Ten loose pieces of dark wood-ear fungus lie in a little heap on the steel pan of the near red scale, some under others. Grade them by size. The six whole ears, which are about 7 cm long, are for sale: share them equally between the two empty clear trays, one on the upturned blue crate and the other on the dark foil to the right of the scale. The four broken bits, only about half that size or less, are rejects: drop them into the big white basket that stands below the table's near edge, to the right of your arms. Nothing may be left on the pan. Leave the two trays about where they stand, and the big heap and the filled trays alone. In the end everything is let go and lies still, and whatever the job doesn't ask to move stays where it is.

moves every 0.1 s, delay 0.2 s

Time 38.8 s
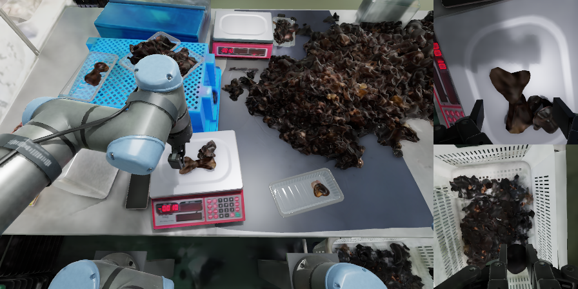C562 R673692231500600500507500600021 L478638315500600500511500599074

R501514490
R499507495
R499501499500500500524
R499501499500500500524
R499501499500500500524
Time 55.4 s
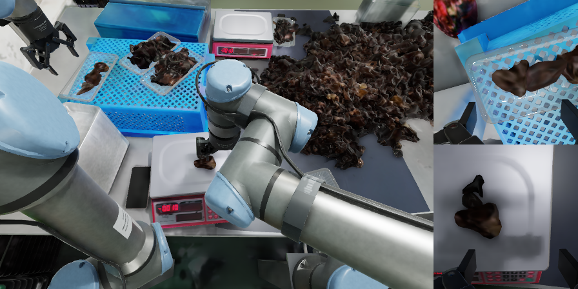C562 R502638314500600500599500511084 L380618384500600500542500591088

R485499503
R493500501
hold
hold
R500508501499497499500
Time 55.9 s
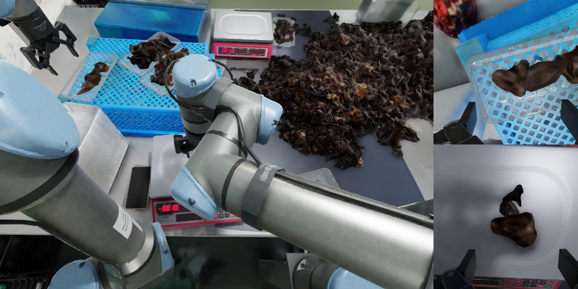C562 R493638316500600500599500514084 L380618384500600500542500591088

R500515502499493499500
R500530503499488499500
R500539503500486500500
R501538502500490500500
R501530501500496500500
R501520500
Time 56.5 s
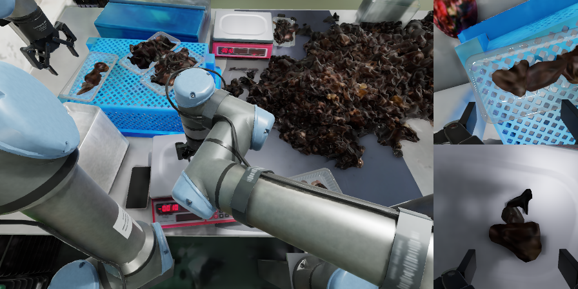C562 R492650317500600500595500530084 L380618384500600500542500591088

R501517500
R501512500
R501510500
R501506500
R501503500
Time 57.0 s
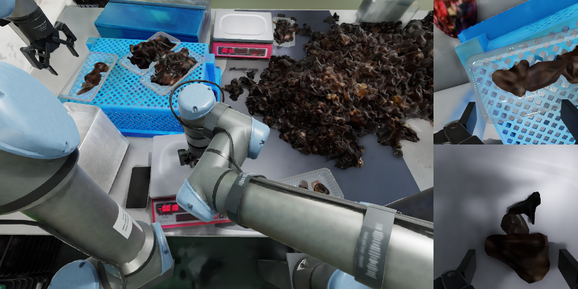C562 R492657317500600500596500529084 L380618384500600500542500591088

R501501500500500500460
R501501500500500500460
R501501500500500500460
R501500500500500500460
R501500500500500500460
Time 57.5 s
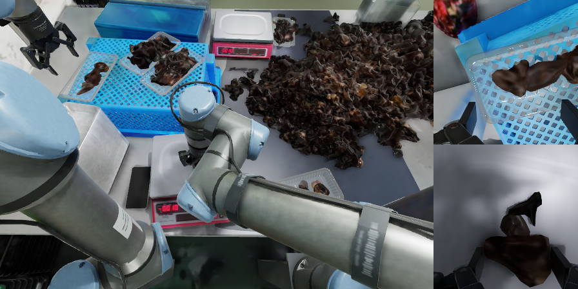C562 R493658317500600500596500529055 L380618384500600500542500591088

R501500500500500500460
R500497500500500500460
R500494500500500500460
R500488500
R499483500
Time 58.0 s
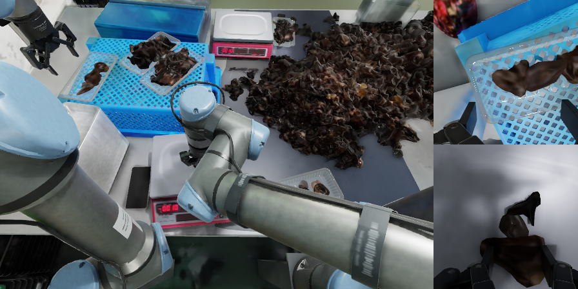C562 R493657317501600500596500529050 L380618384500600500542500591088

R499470500
R499460500
R499460500
R499469500
R499484500
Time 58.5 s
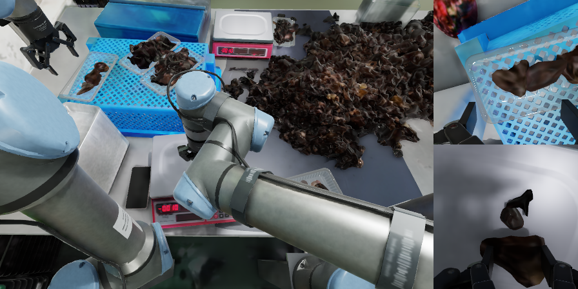C562 R493644317501600500596500529050 L380618384500600500542500591088

R499492500
hold
hold
R508499498
R517500495
R539502489
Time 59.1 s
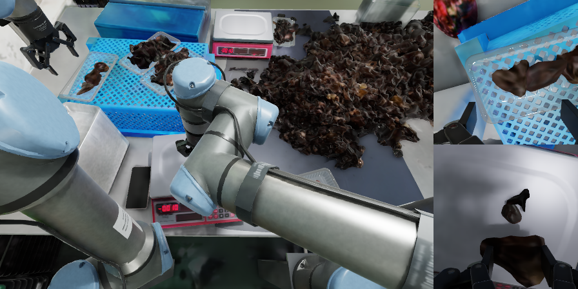C562 R493640316500600500596500529050 L380618384500600500542500591088

R554502485
R570502480
R575502479
R578505477
R578506478
